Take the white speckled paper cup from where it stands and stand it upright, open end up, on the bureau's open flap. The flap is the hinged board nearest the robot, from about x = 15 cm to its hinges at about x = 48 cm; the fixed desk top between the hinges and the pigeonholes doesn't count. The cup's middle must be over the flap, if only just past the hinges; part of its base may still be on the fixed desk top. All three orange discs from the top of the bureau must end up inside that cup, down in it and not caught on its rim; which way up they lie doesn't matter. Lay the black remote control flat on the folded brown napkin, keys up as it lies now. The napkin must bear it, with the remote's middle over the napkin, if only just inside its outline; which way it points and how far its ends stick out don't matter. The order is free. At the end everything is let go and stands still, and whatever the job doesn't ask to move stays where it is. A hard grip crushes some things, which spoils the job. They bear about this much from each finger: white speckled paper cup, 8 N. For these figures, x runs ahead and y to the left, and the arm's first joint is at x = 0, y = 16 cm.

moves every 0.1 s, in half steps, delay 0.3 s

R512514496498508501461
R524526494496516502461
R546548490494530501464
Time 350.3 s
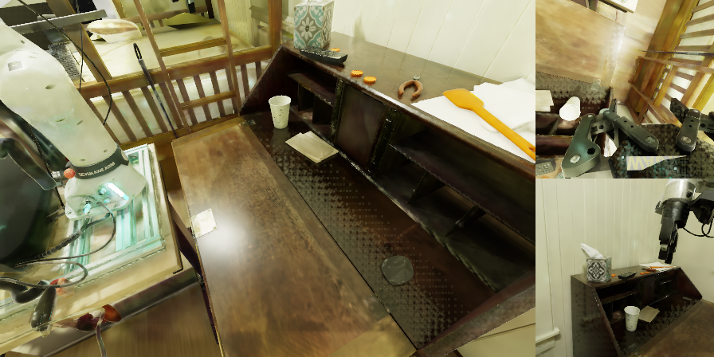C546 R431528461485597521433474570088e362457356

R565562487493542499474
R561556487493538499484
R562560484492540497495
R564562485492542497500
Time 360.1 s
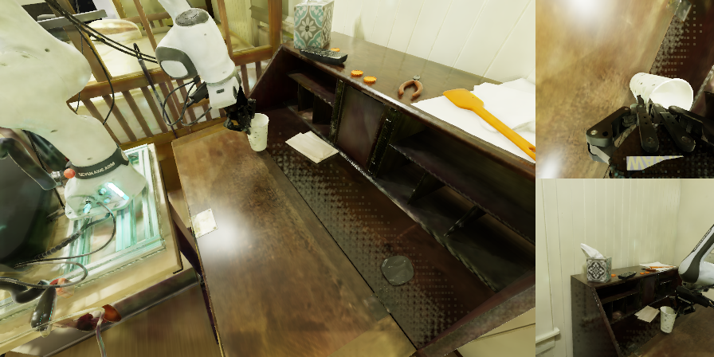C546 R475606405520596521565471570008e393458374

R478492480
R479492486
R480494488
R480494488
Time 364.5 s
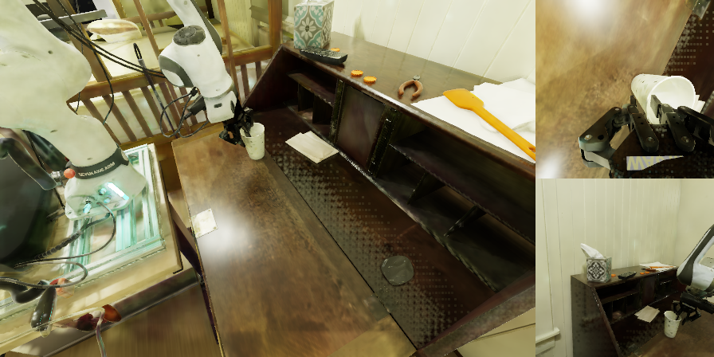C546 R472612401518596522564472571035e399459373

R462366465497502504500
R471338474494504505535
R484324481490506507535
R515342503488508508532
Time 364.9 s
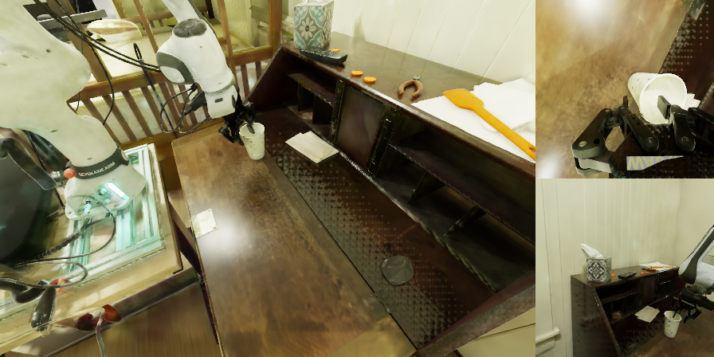C546 R473607402518596522564472572053e392458373

R545364526487508509522
R561402541489508510513
R567432544490506512500
R567452544493506513500
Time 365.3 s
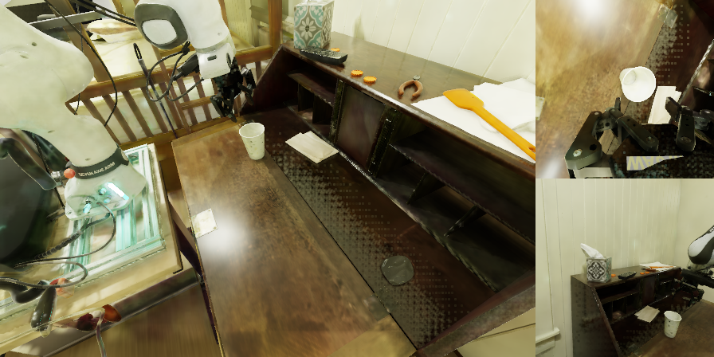C546 R475584403516597519565475572080e368456375

R552472532496504513500
R554474535497504513500
R557472536496504513500
R564464541496504513500
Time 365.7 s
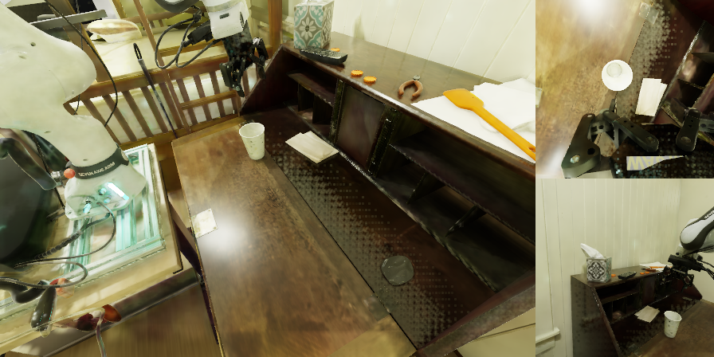C546 R484572409516598514566478572088e368457377

R552470536496504513500
R556470539497504513500
R558470540495504512500
R566466545495504512500
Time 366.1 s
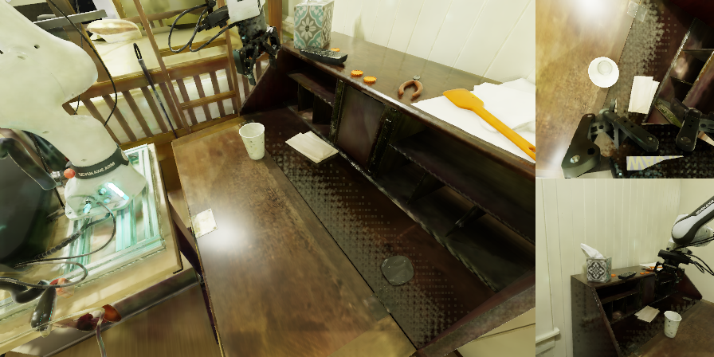C546 R493566416514598512568482571088e378456376

R553470538497502511500
R558470540497502513500
R561470541496504513500
R568468546496504513500
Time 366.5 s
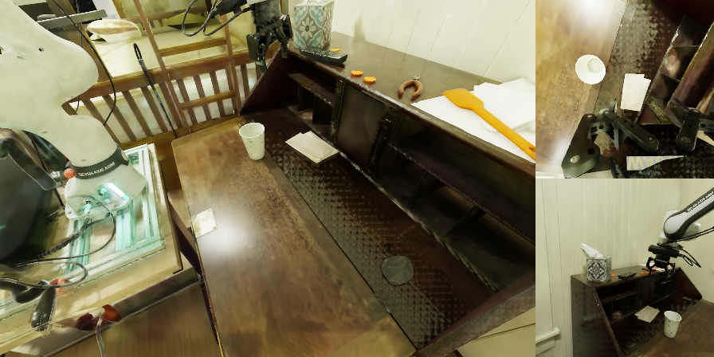C546 R502561423512599510569484571088e388457374

R557474541497504511500
R559476544497504513500
R560476548495504512500
R568470553493504513500
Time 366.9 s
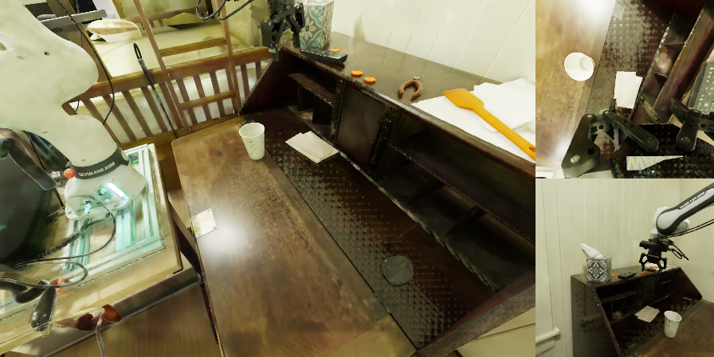C546 R511557429510599508570487570088e400460372

R557474545495502512500
R561478545495504512500
R567480544495504512500
R571478547493504513500
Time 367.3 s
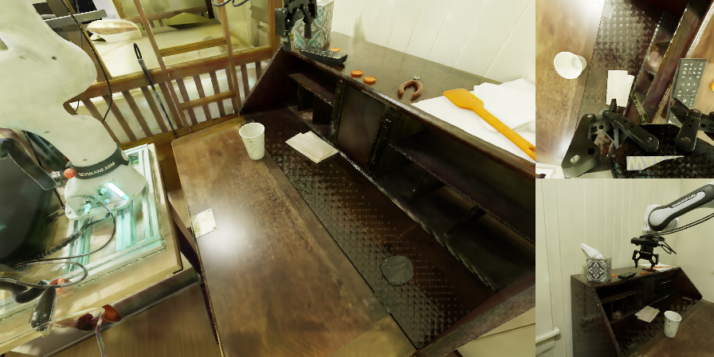C546 R519554435508599507571489570088e410464371

R563480544495504512500
R556484539495504512500
R549488531496504509500
R541488524495502507500
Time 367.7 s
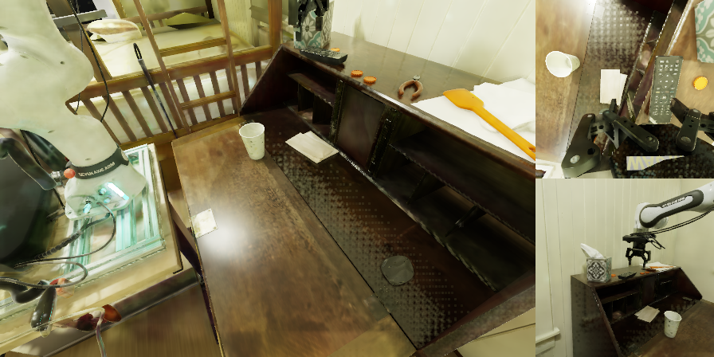C546 R529550443505600504572493569088e424473374

R534488518496502506500
R525486514496502506500
R521484510496502506500
R517484507496502506500
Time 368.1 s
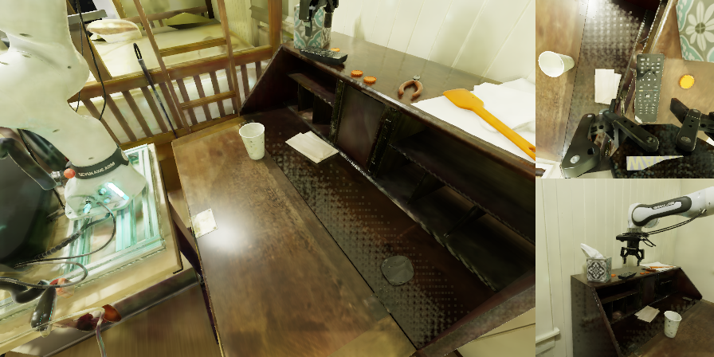C546 R535550447503600503573496569088e433481378

R515484508496502505500
R515486508496502505500
R512488505
R505488502
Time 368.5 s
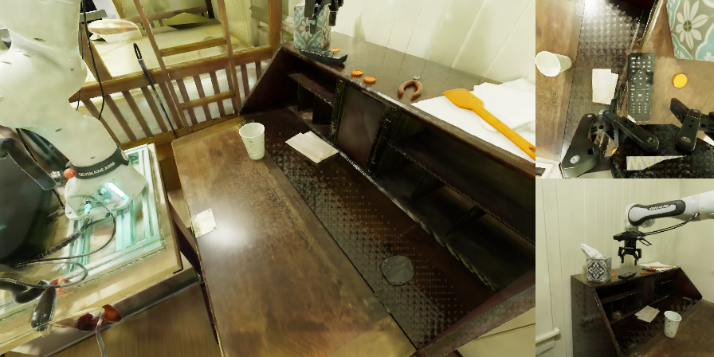C546 R539549450501600502573497568088e437488383

R501488497
R498488492
R495486491
R495486489
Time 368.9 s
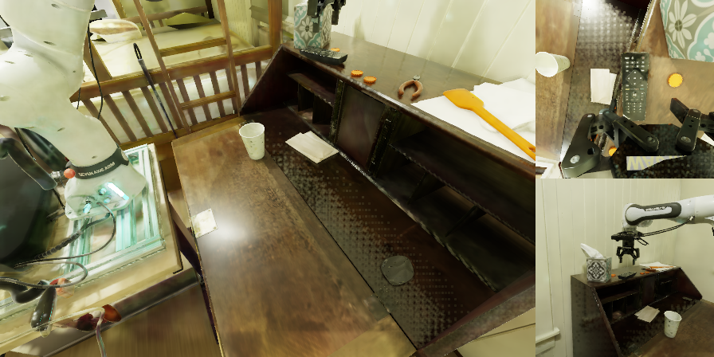C546 R541549452501600502574498568088e440493387

R495488494
R496494497
hold
hold
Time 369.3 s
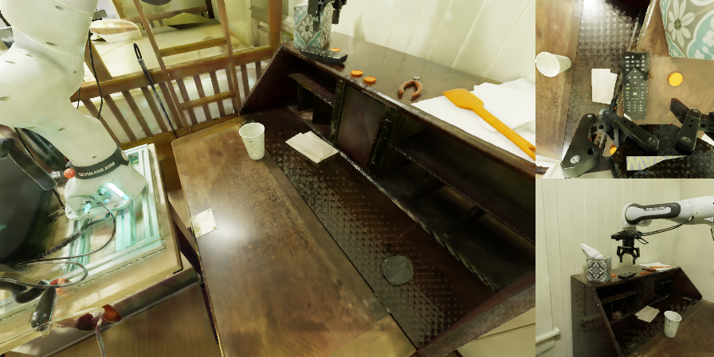C546 R541548451500600501574499567088e440494388

hold
hold
hold
hold
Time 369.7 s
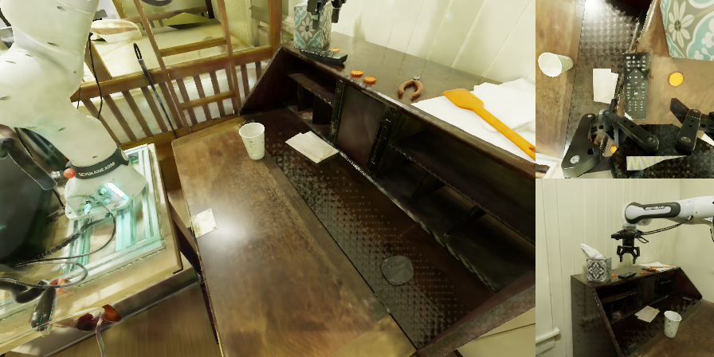C546 R541547451500600500574500567088e440494388

hold
R501522497
R502546495500496500500
R502566495502494499500
R502580495502494499500
R499578494
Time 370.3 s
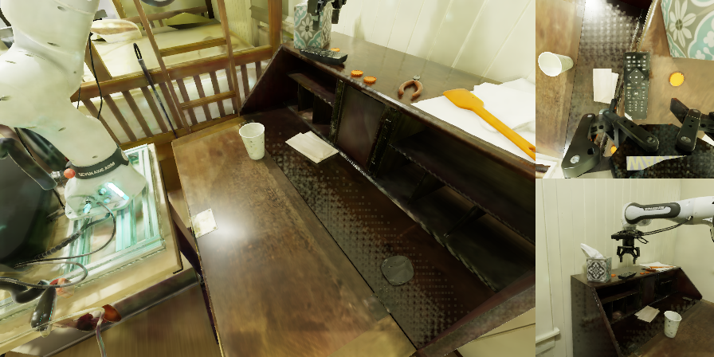C546 R541549451499600500574500567088e440494388

R495570494
R494562496
R492556497
R492538497
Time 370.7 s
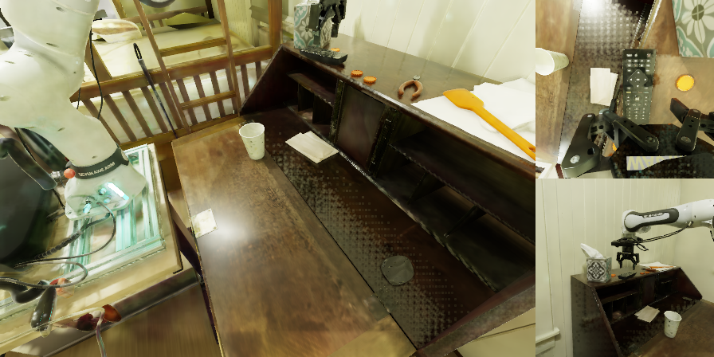C546 R542557451499600500572501569088e441495387

R492522497
R494510496504502498460
R494504496504502498460
R491502496503502501460
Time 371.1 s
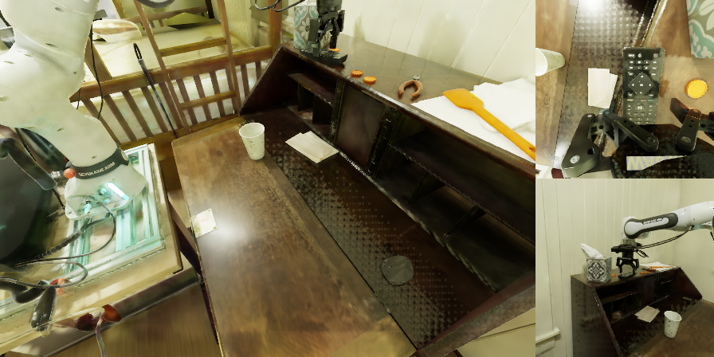C546 R542566451499600499571501570088e441495385

R485502497501502502460
R483502502501500502460
R485504506501500502460
R489480505502500504460
